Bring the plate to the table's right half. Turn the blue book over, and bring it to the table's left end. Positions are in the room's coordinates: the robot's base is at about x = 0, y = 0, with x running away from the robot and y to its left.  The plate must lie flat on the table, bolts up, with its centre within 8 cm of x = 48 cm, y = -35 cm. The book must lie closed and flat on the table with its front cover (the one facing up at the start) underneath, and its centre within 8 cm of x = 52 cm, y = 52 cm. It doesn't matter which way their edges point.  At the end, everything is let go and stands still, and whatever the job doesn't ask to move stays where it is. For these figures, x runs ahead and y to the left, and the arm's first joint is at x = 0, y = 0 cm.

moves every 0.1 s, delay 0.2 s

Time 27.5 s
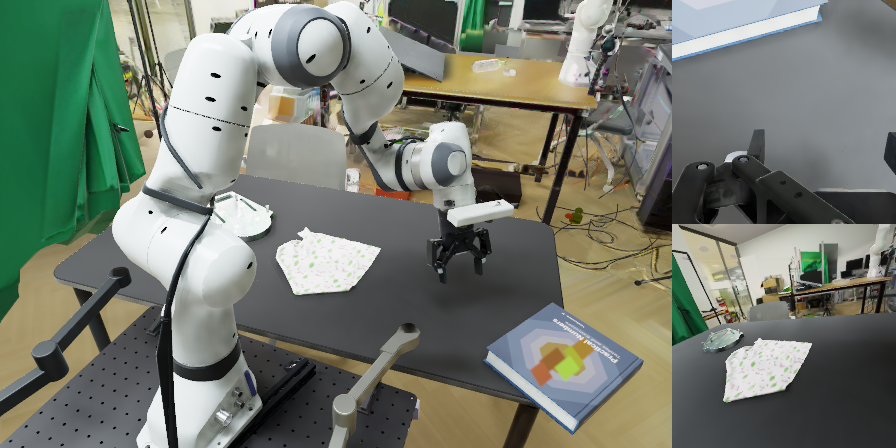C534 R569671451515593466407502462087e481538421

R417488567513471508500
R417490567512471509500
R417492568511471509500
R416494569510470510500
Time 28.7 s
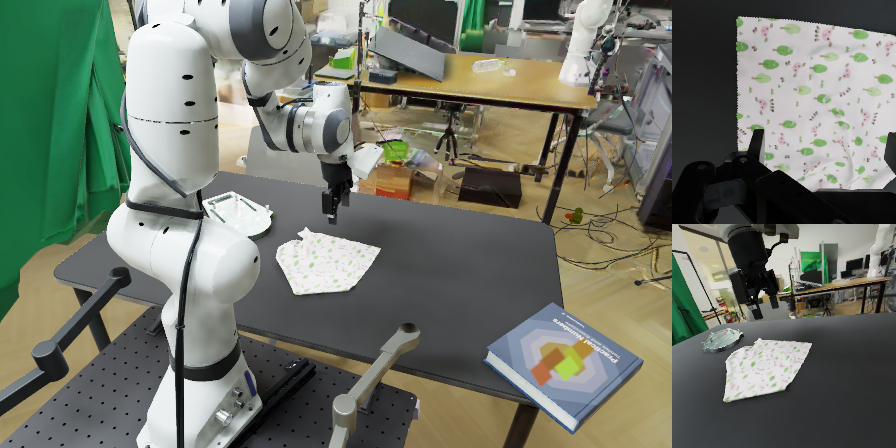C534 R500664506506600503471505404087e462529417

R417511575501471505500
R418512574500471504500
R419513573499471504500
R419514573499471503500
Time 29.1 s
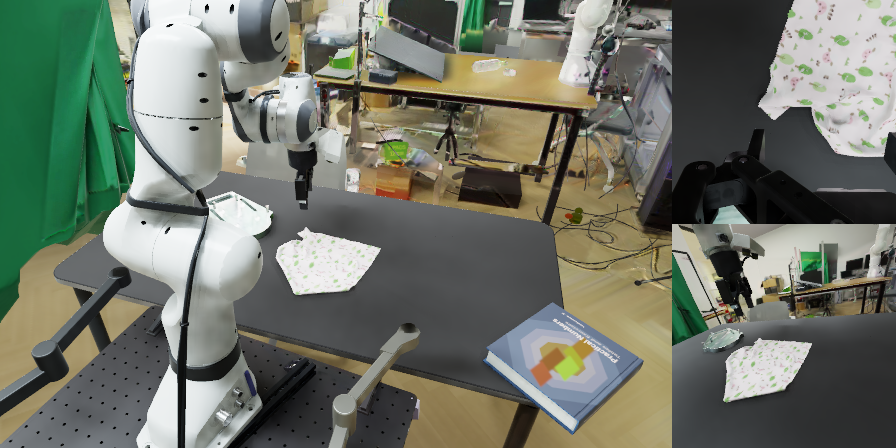C534 R477664525503600508499508400087e459532424

R418516573499471503500
R416518573498471503500
R414520573498471503500
R414522572498472504500
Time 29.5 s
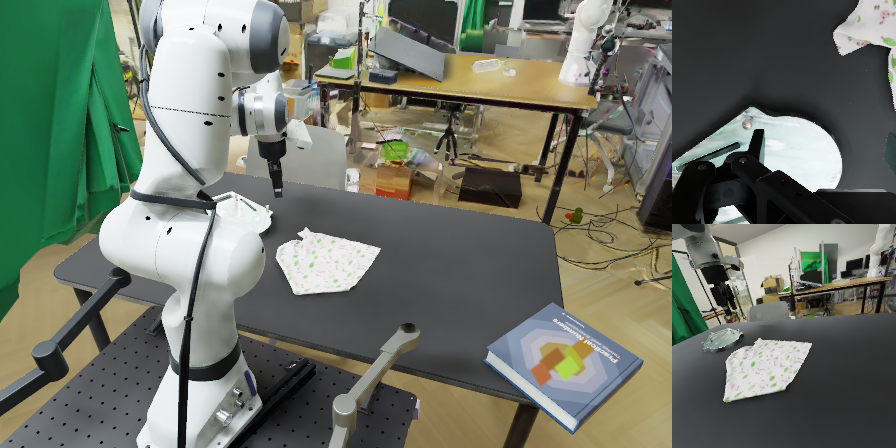C534 R455665543501600509528508404087e457540436

R415524571498474504500
R414528568498478504500
R413532567498482504500
R418535559498487504500
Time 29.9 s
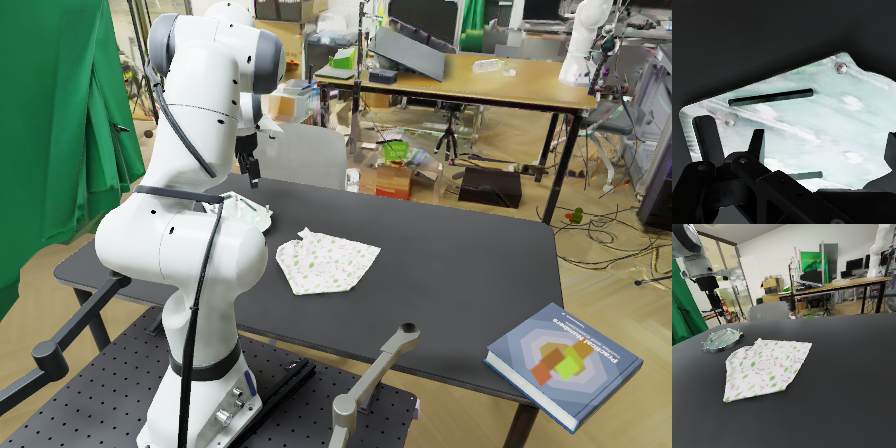C534 R432669560499600509553508415087e452553449

R423538553498492504500
R439534541498496504500
R454530532498498503500
R471522521498499503500
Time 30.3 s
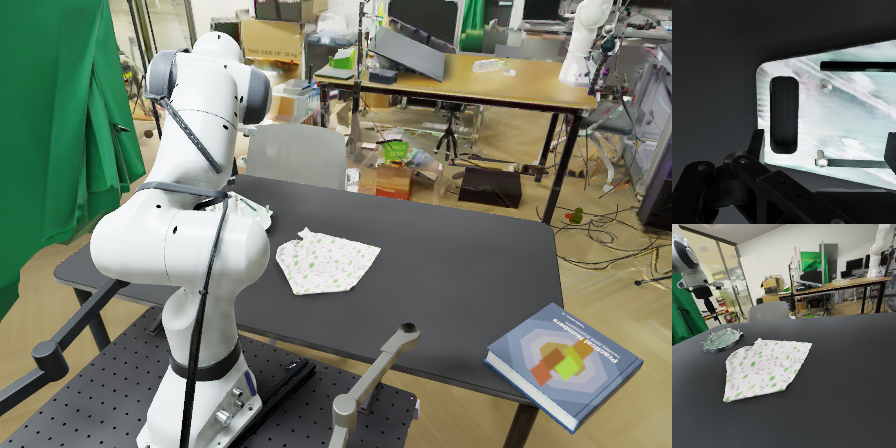C534 R410676574497600508562508422087e445569459

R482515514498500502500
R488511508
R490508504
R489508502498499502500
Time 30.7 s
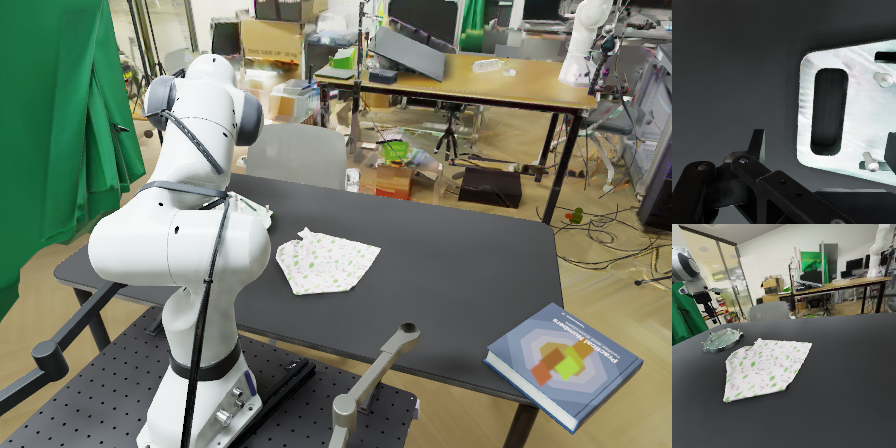C534 R406680579497600508562509422087e440579463

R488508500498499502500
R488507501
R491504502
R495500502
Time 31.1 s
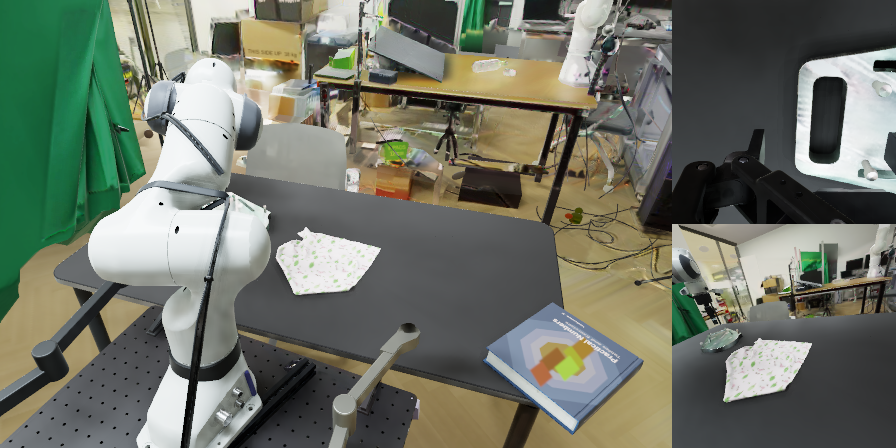C534 R404682578497600507562507422087e439582463

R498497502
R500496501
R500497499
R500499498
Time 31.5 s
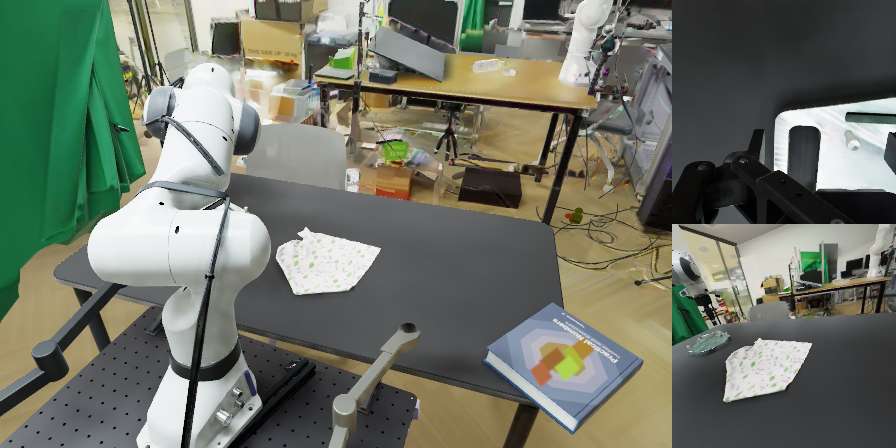C534 R403682579495600507562508422087e438584464

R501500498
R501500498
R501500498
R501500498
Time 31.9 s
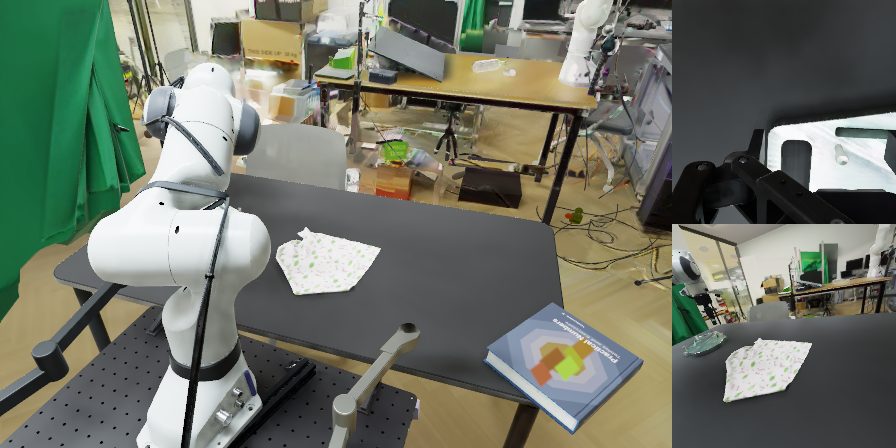C534 R403682579495600507562508422087e439584464

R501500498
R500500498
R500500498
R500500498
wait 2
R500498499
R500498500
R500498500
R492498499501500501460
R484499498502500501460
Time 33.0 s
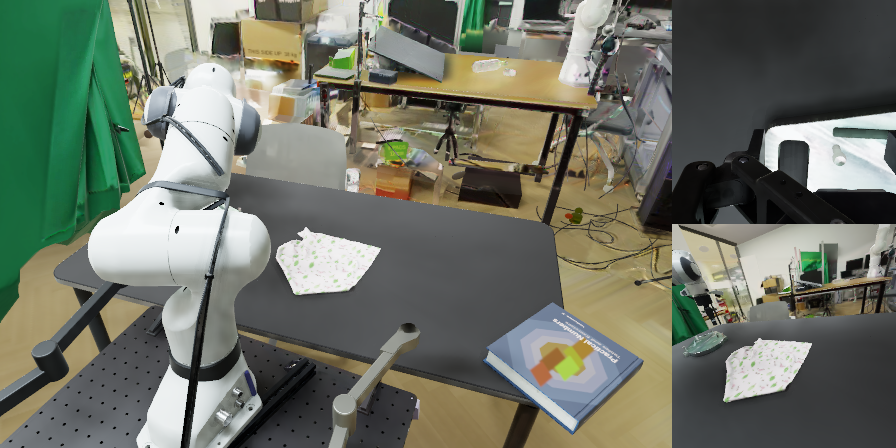C534 R403682579495600506562508422087e439584464

R471500497503501502460
R461501496504502502460
R456501496504502502469
R455501496504503502479
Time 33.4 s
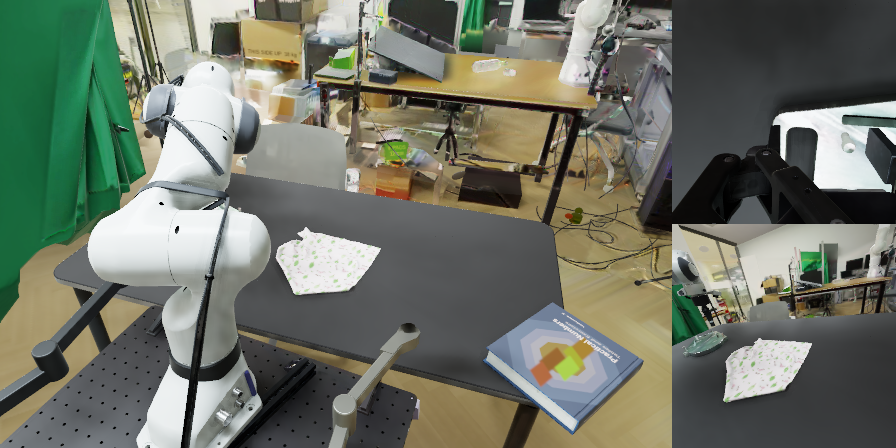C534 R397682578492599508563511423055e437583463

R466500498504503501489
R476500499503503500500
R489500501502503500500
R496500503502503499500
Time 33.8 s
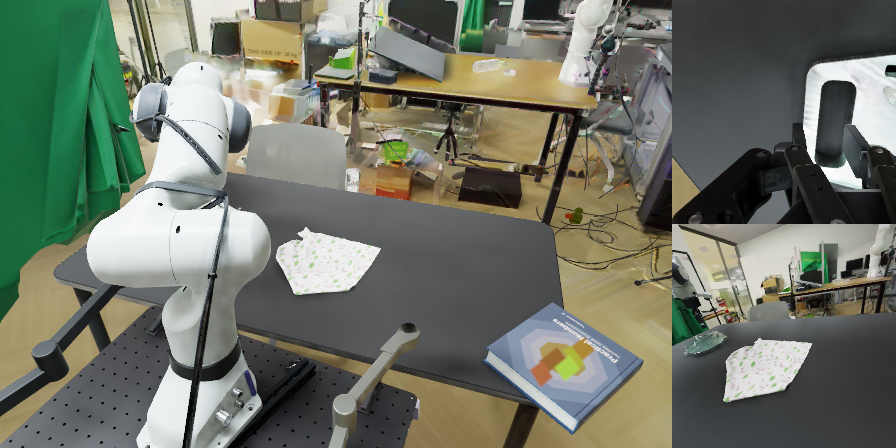C534 R384682576490599510563514423034e434583463

R500500504502503499500
R500500504502503499500
R500500503502503499500
R500500503502503499500
R501501502
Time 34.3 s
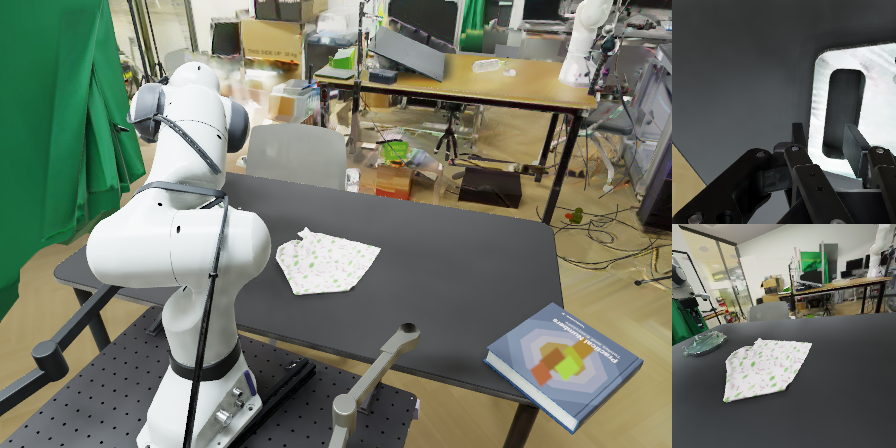C534 R383682576489599511562515423034e433582463

R502501502
R502501502
R502500501
hold
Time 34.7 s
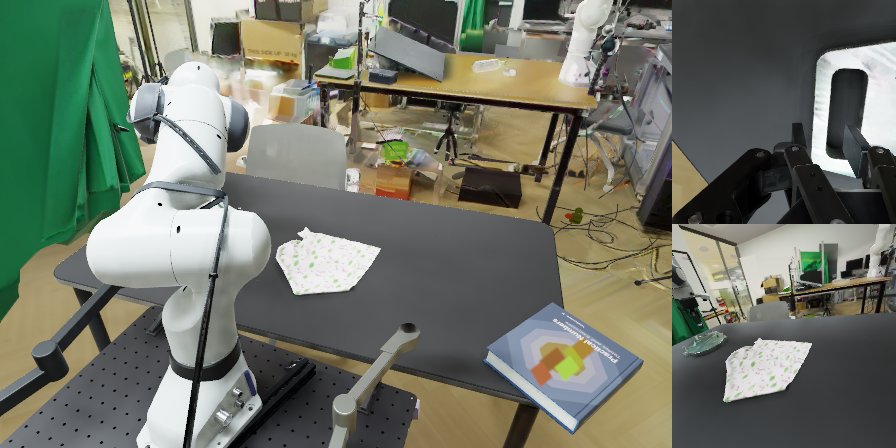C534 R383682577489599512560516422034e433582463

hold
hold
hold
hold
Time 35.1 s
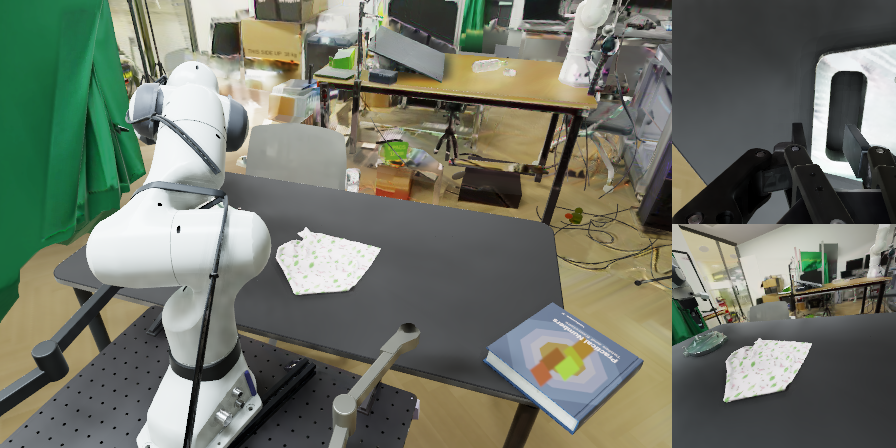C534 R383682577490599513560516422034e433582463

hold
R500504500
R499507501
R499512501
R499517502
R498522503
R497526504
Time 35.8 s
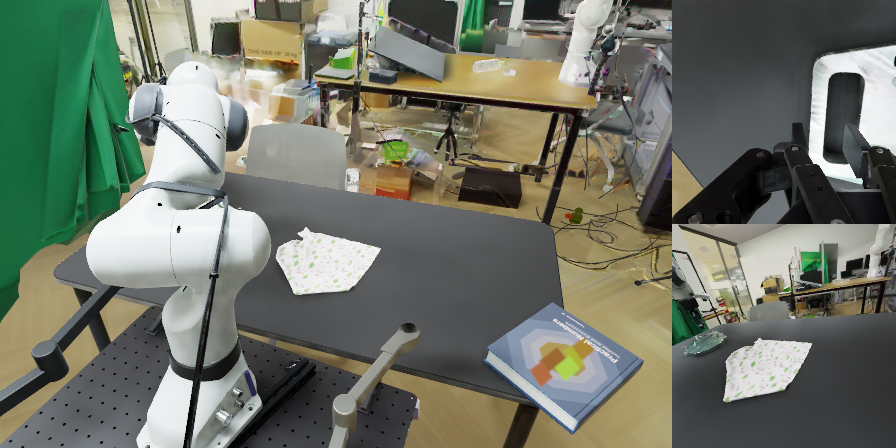C534 R384683576491599512561515422034e433582463

R497527505
R496527506
R496524507
R496522509
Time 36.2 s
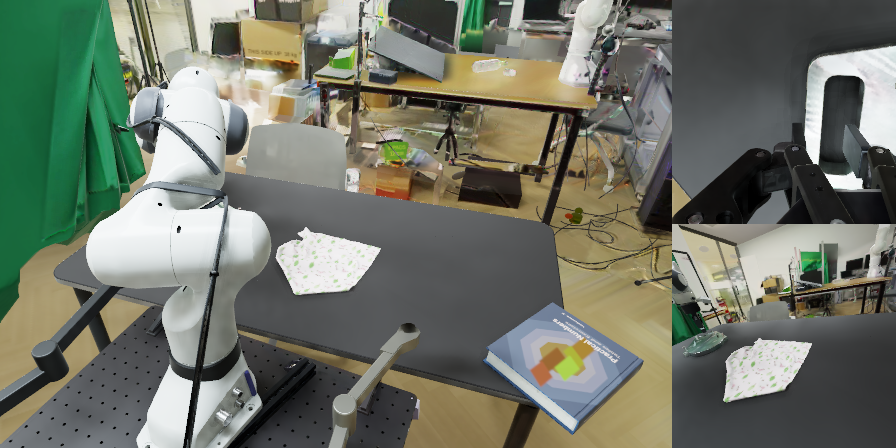C534 R384689575491599512561514422034e432585463

R496519510
R496517510
R496513510
R497511509
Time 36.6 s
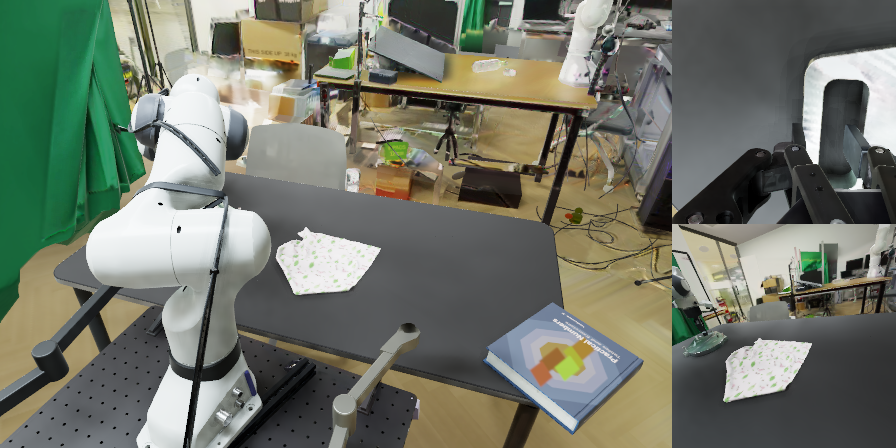C534 R384694575491599512561515422034e432588464

R497510508
R498508508
R498507508
R498507507
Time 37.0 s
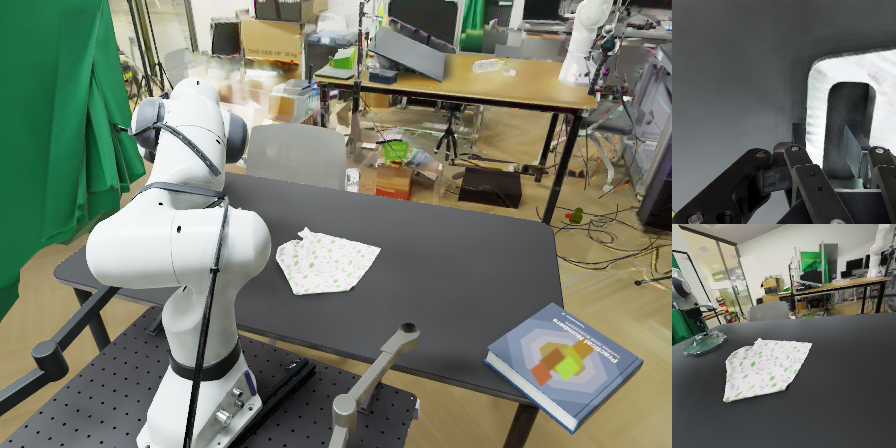C534 R384695576491599512561515422034e432589464

R497506507
R498505507
R498502507
R499498506
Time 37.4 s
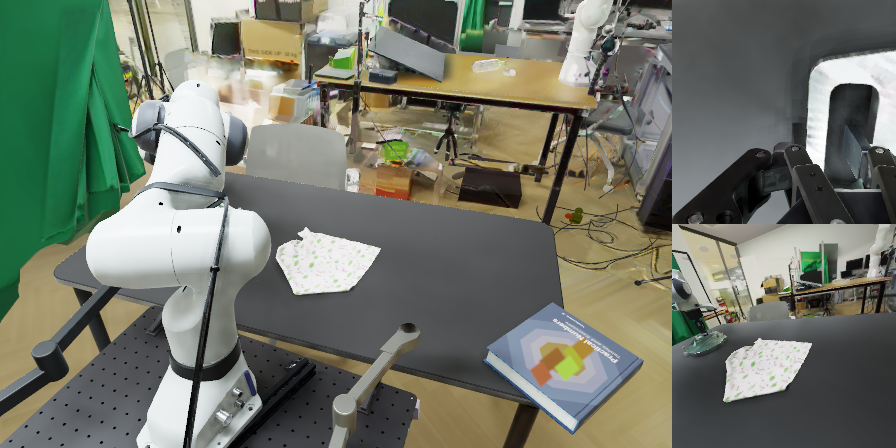C534 R383697576491599512561515422034e431591464

R500499503
hold
R501499498
R500499497
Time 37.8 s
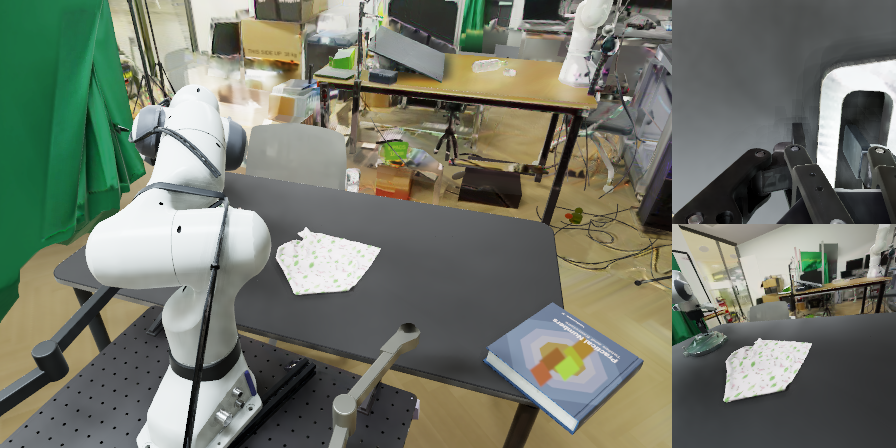C534 R383697578491599513560516422035e431593464

R500499497
R500499497
R500499498
R500499498
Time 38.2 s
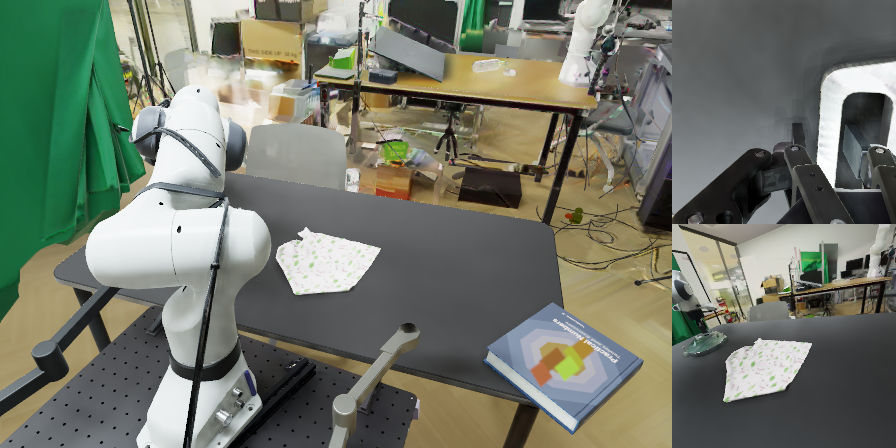C534 R383697578491599513560516422035e431594464

R500499498
hold
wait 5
R501499499499500500466
R500499499499500500466
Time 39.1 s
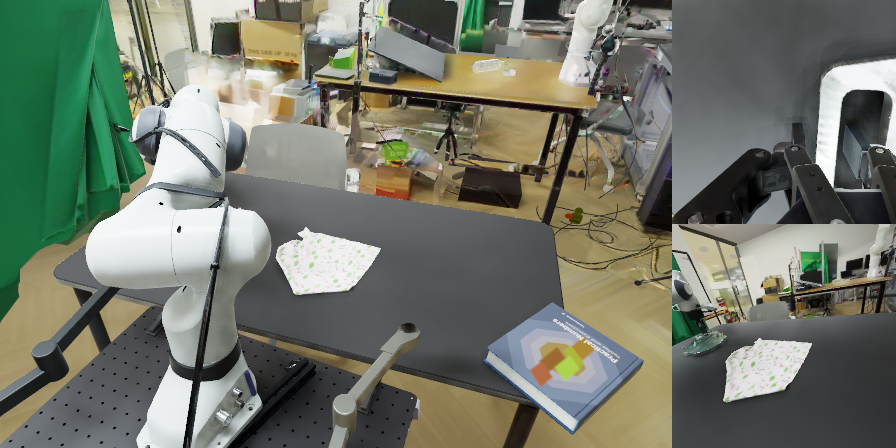C534 R383697578491599513561516422035e431594464

R500499499500500500469
R500499500500500500479
R500499501500500500484
R500499501500500500484
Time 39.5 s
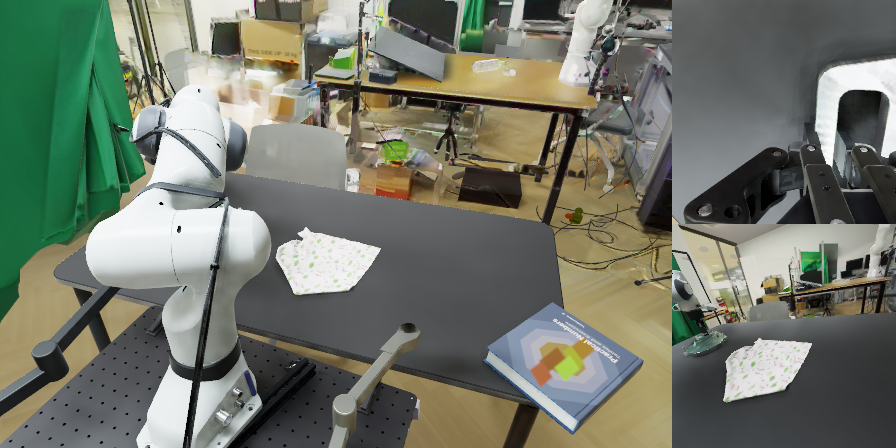C534 R383697577491599512561515422017e431593464

R500499501500500500484
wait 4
R500498501
R500498501
R501493501500501500490
R503488502
R510478506501505500490
R518468509501509501490
R531457515503515502490
R540450518505519503490
R550445518509524504490
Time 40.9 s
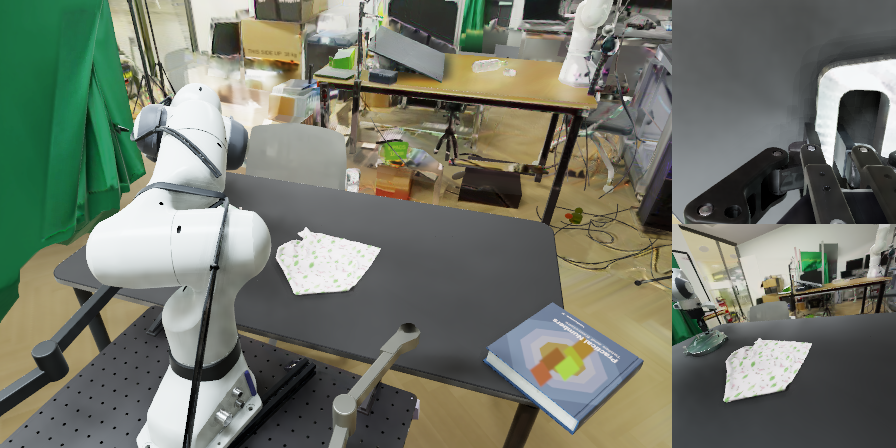C534 R387693579491599513556516419017e433591464

R556444517513526505490
R561445512516528505490
R563446505518530505490
R564446497519530504490
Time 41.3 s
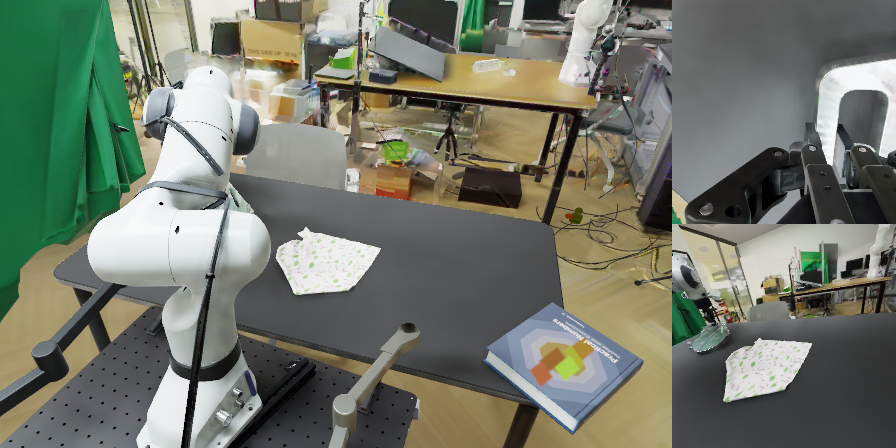C534 R402681587491597524534526410016e440580463

R564445490520531503490
R561445482520530502490
R558445477521530501490
R552447472520528499490
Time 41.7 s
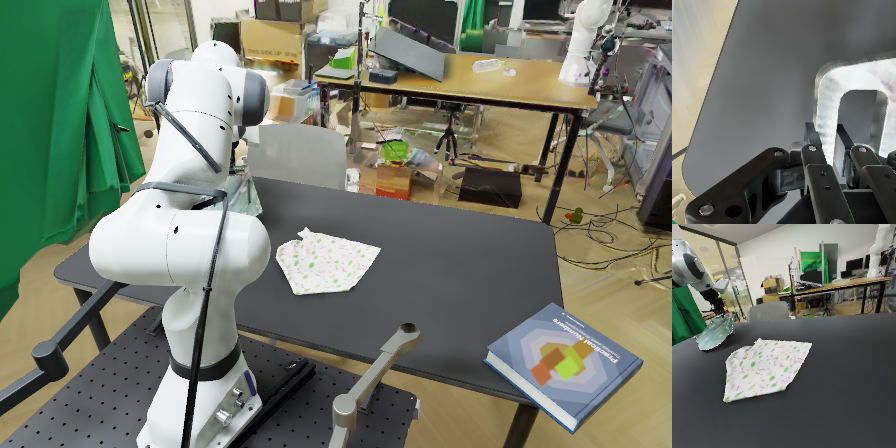C534 R422671588498591541505542409016e443565457

R546448469520527498490
R538451468519525498490
R532453467518523498490
R526456468517521498490
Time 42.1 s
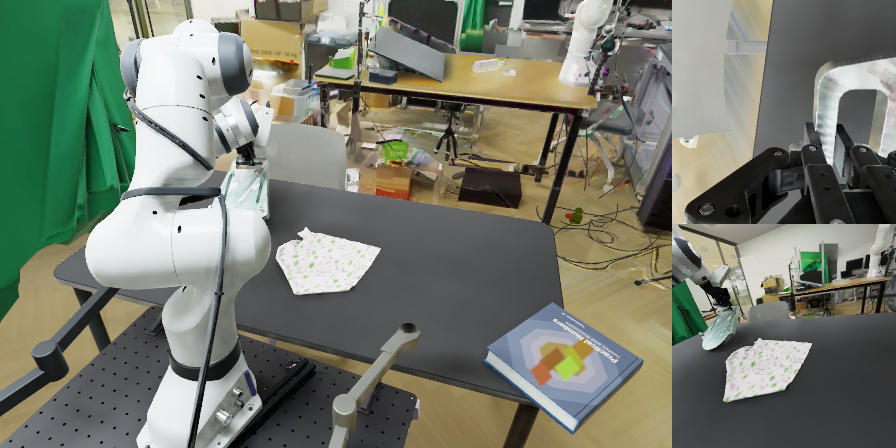C534 R439660582516582554482557420016e436553448

R522458469517520498490
R519460468517520497490
R517460468517520496490
R514461467518521493490
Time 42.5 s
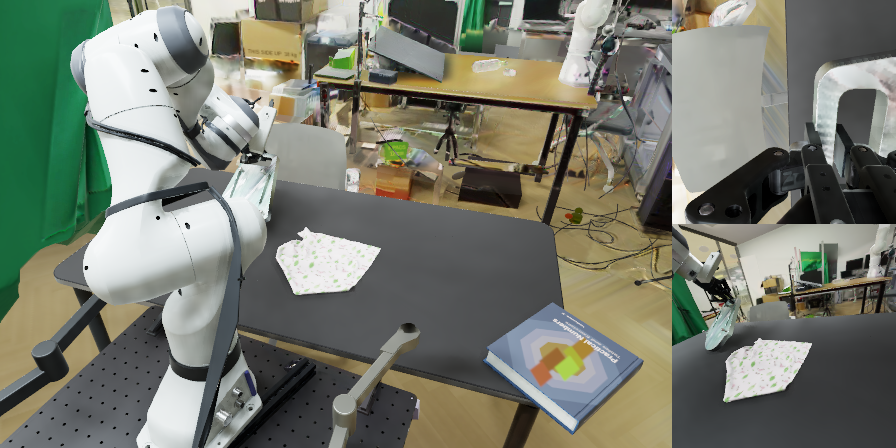C534 R449652572534573559468568434016e419548439

R511461467518522491490
R506459467519523488490
R502457467519523485490
R492452469521519481490
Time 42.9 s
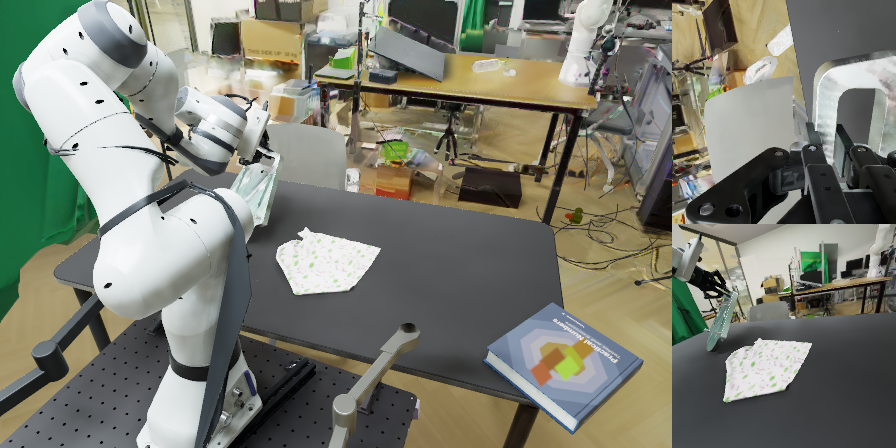C534 R454645559553562557460578452015e401550426

R483446472522514478490
R475436477523508476490
R471427480524503474490
R473421486522501475490
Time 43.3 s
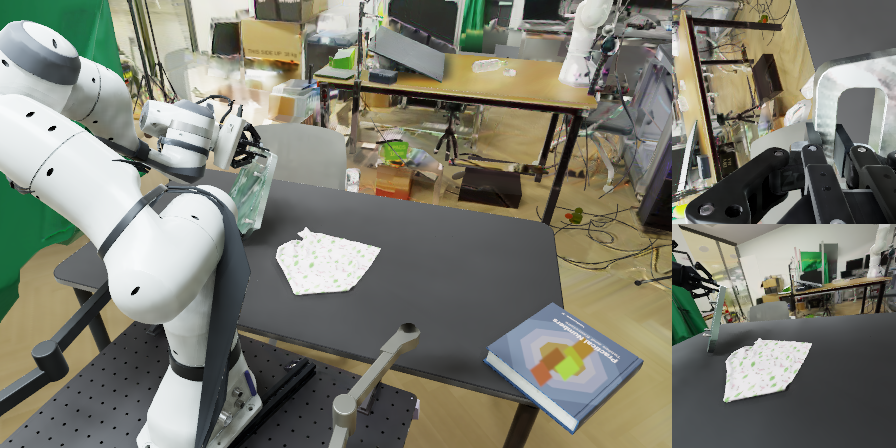C534 R451637547572545553466589471015e383559411

R475415491521499477490
R480418499519498482490
R483423504516498486490
R488435506513498490490
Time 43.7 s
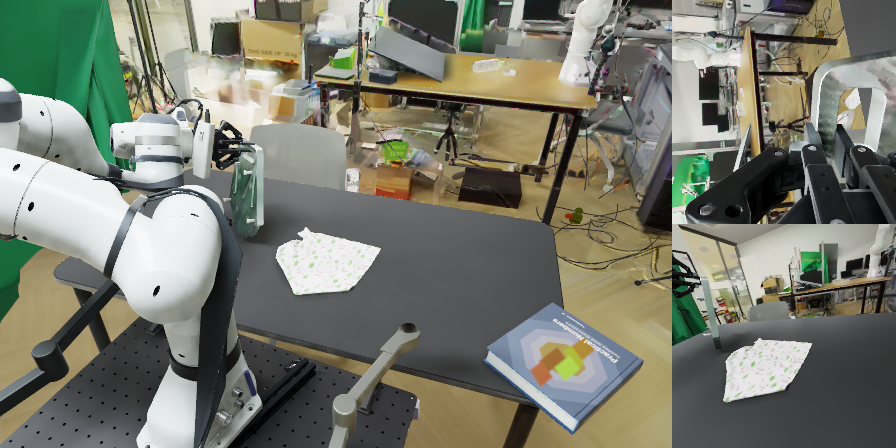C534 R444627540579524557483597483015e373570398

R491445506511499493490
R493451506509499494490
R493454506509499495490
R493454506508499495490
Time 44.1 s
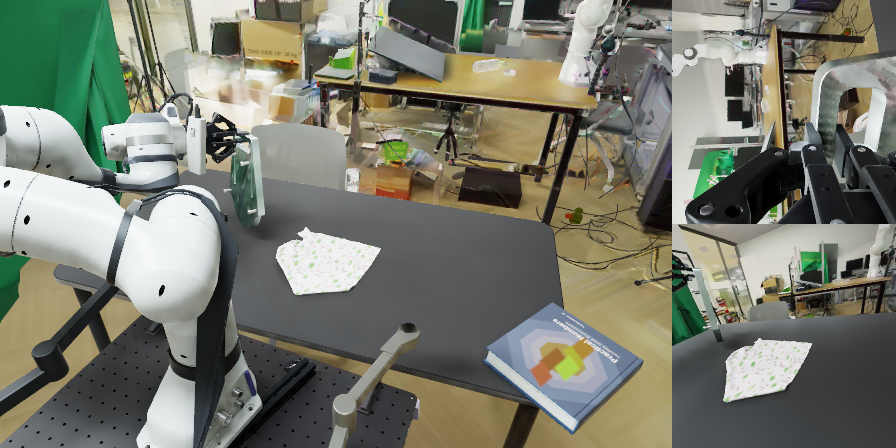C534 R443623539579519558487598486015e370574394

R492454507508499495490
R493458506508499495490
R494468505506499496490
R497481504503499497490
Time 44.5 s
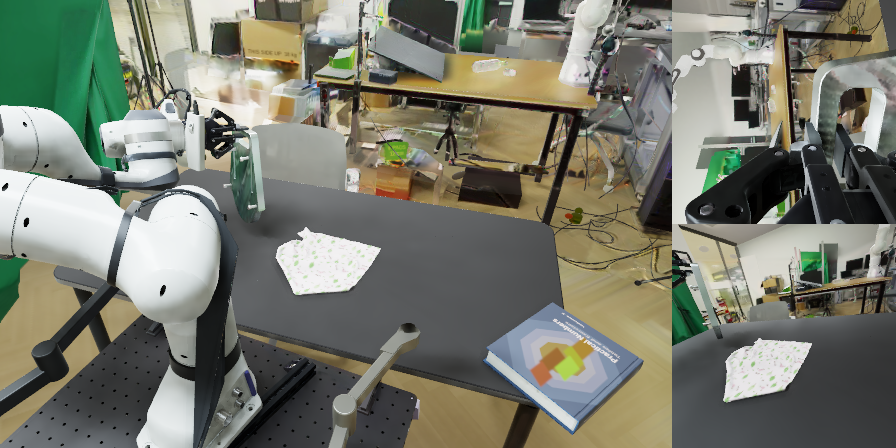C534 R442616540580515559489599491015e370574392

R500493503
R503501502
R503504502
R503504502
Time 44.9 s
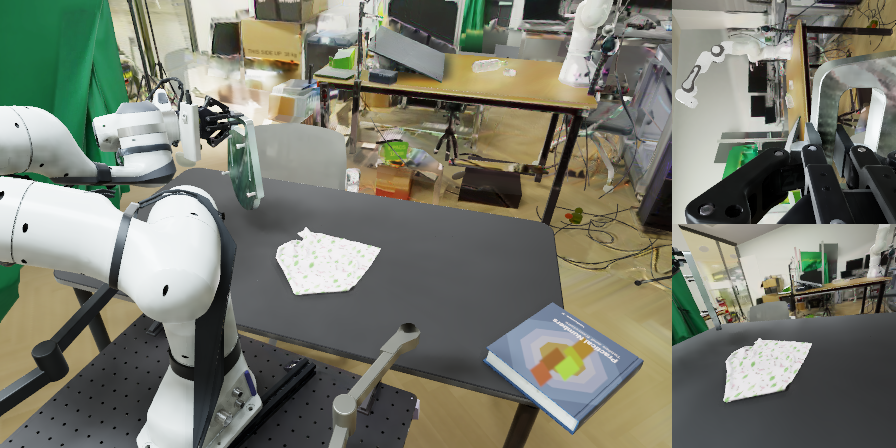C534 R440610541579510560492599494015e370575391

R503504502
R502504502
R500504502
R499503502
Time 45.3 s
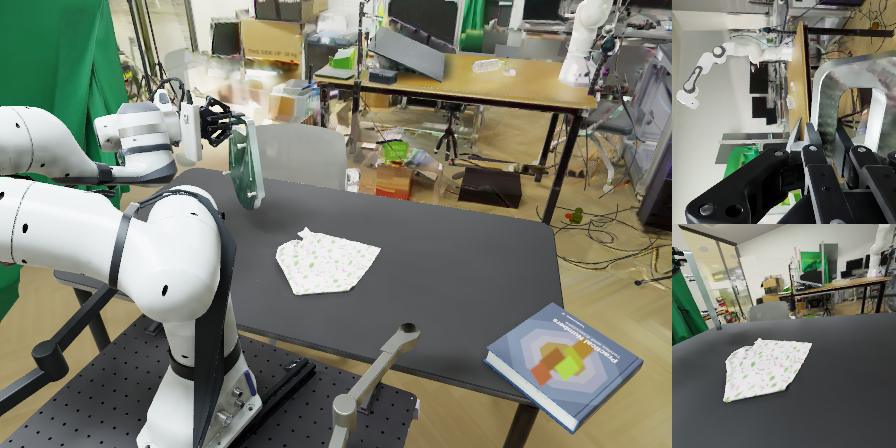C534 R442610541580510560492599494015e369576391

R498502501
R498501501
hold
hold
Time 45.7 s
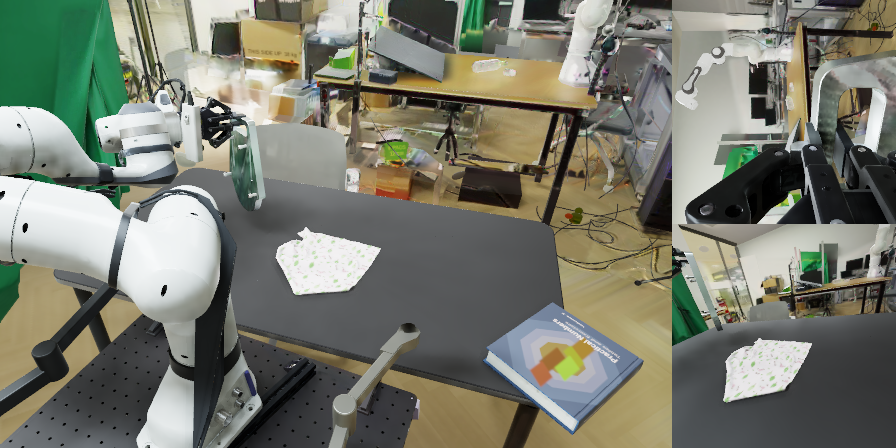C534 R441611541580510560492599494015e369576392

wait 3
R509501492500503500490
R519501485500505500490
R537501470500510500490
R552501457500514500490
R563499446500517500490
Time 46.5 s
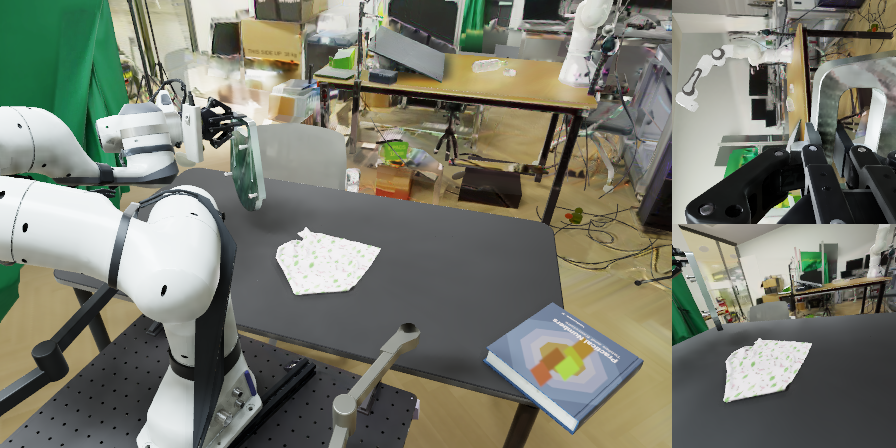C534 R444611539581510558492599494015e370576392

R568498440500518499490
R569498436500519499490
R568498434500519499490
R568499433500519499490
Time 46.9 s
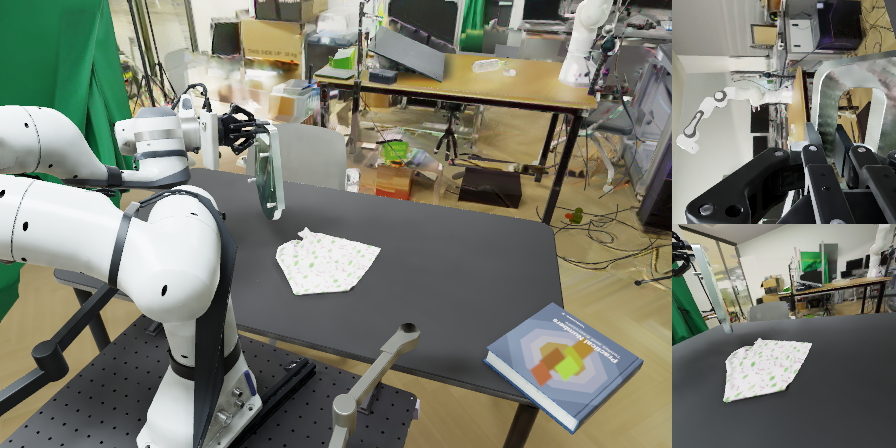C534 R465612526590510543491600496015e370574392

R568499433501519499490
R567500435501519499490
R567500437501519498490
R568501439500519498490
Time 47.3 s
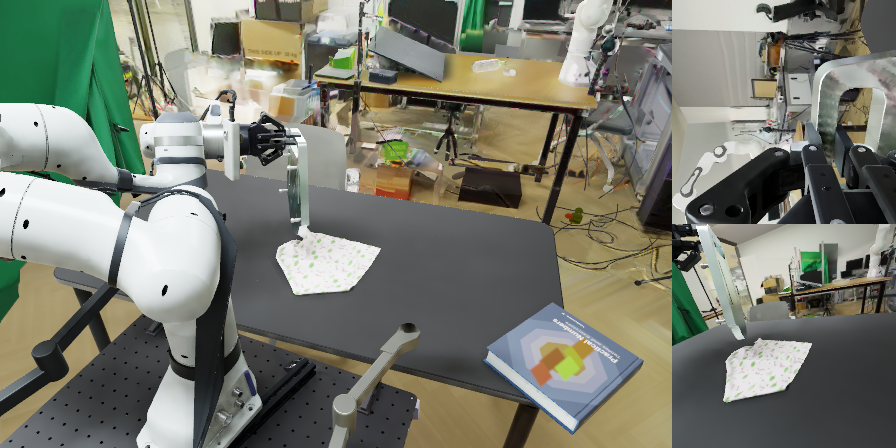C534 R485613508596510525490600498015e371572393

R569501439500520497490
R569503440500520497490
R569505440500520496490
R563510447500517496490
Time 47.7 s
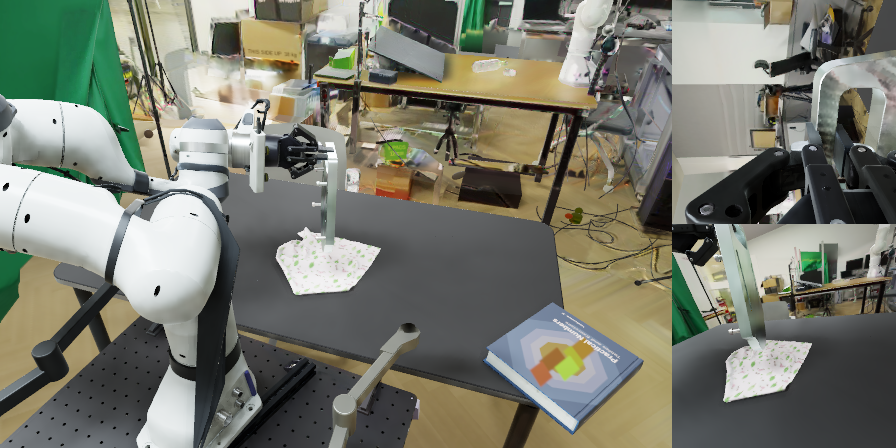C534 R506616491599511506489599500015e373572401

R558516454499514496490
R551520467499509497490
R546521476499506498490
R544517483500503501490
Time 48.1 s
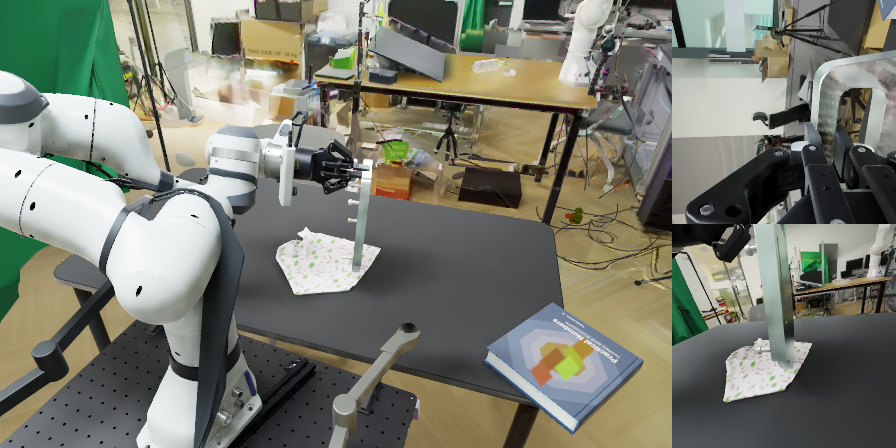C534 R525622477599512489488599501015e377572414

R544512488500501503490
R548507491501500506490
R551504491501500510490
R557503490502501514490
